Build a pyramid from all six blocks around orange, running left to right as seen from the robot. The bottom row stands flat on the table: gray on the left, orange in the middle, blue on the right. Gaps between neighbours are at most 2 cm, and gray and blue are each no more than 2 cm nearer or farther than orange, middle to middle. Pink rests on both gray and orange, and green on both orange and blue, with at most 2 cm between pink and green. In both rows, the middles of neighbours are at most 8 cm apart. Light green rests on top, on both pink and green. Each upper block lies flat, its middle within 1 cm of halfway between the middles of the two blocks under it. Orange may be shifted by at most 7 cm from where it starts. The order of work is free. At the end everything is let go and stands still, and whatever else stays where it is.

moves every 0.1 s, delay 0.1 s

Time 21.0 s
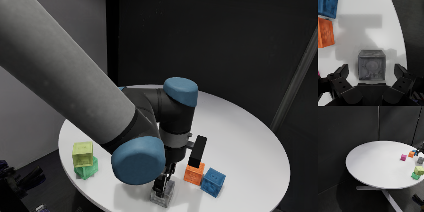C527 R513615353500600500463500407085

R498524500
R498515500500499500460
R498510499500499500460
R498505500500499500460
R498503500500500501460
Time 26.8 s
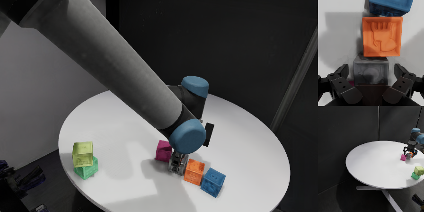C527 R526622383500600500462500407085

R500458502
R493450511500496499500
R484455521500492499500
R474470533500487499500
R469482538500486499500
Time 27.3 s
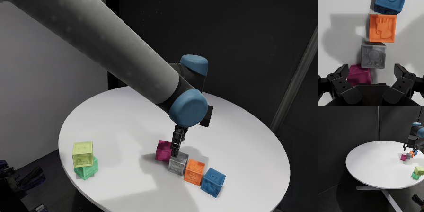C527 R522607387499600500468499405085

R475493531501489499500
R484495520501493499500
R495496508
R498495505
R501495502
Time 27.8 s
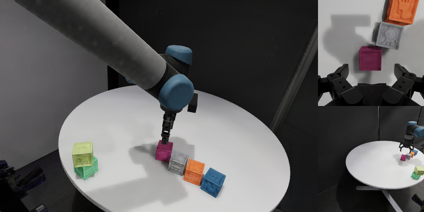C527 R514605397500600500481500402085

R501495502
R501496502
R501496502
R501497501
R501497501
hold
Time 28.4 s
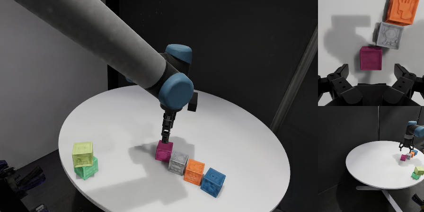C527 R514604397500600500481500402085

hold
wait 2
R500507500
R500515500
R499528500
R498536500
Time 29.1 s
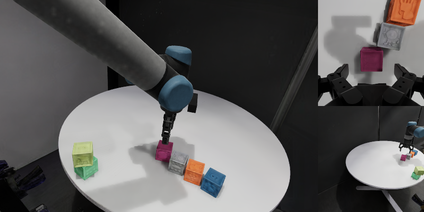C527 R514606397501600500481501402085

R498539499
R499538499
R499531499
R498526499
R498516499499501501460
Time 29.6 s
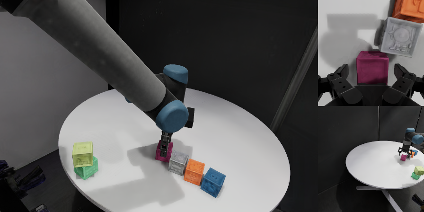C527 R514620397501600501481501402085

R498511499499501501460
R498506499499501501460
R498504499500500501460
R498503499500500501460
R498502499500500501460
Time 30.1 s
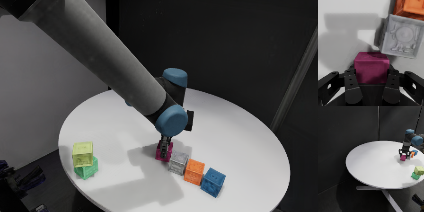C527 R514622397500600500480500402045

R498503499500500501460
R498503499500500501460
R499503499
R499503498
R499503498
R499503499
R499503498
R499503498
R499503498
R499503499
R499503498
R499503498
R499503498
R499498499
R499494498
R499476498
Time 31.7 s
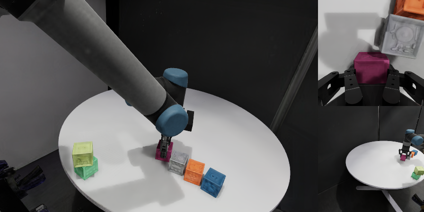C527 R514622397500600500480500402045

R500460499
R501448500
R501448500
R505463496500502499490
R509476492500505499490
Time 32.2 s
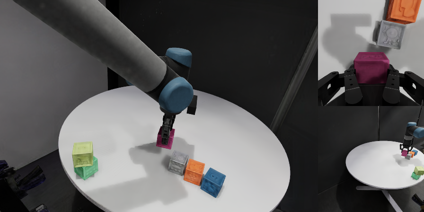C527 R513605397499600500480500402045

R524492477500514499490
R535495466500522499490
R544498457500527499490
R543499458500527500490
R531500469500519500490
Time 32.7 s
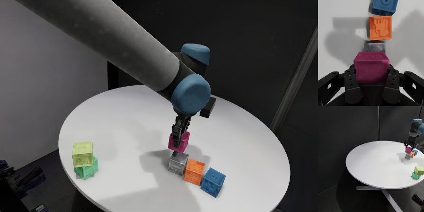C527 R525601385500600500454500411045

R519500481500511500490
R507500493499503500490
R504500496
R502501499
hold
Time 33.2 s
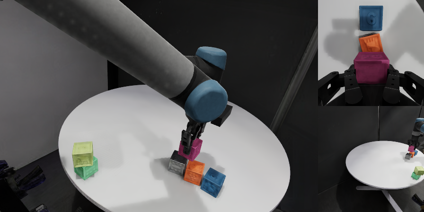C527 R532600379500600500443500418045

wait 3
R500505499
R501509499
R501515499
R501518499
R500518499
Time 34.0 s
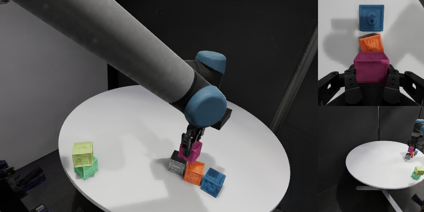C527 R532604379500600500443500418045

R500516499
R500510499
R500507499
R499503499
R499502499
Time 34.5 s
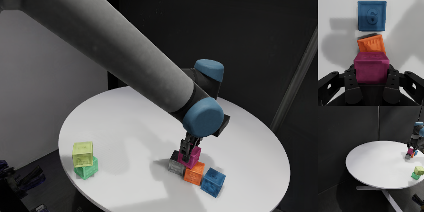C527 R533609379500600500443500418045

hold
hold
hold
R500500499500500500540
R500500499500500500540
R500499499500500500540
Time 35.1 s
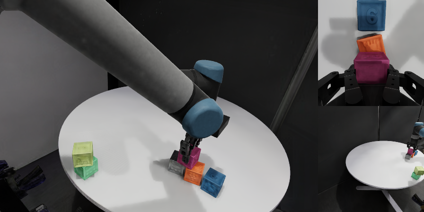C527 R532609379500600500443500418049

R500498500500500500532
R500494500500500500520
R501490500500500500509
R500473500
R501458501
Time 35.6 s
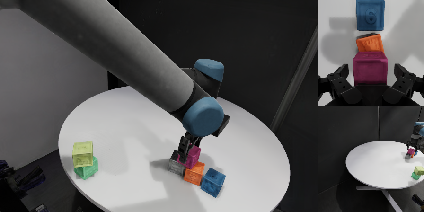C527 R532608378499600499443499418085

R489448500501503499500
R479448499501506499500
R456463496501511499500
R442477496500514500500
R429492495500517500500
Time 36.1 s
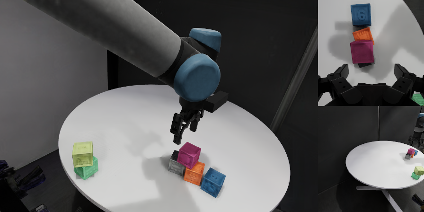C527 R525590377500600500438500422085

R428494495500517499500
R426497494500518499500
R426497495500518499500
R426497495500518500500
R426497495500517499500
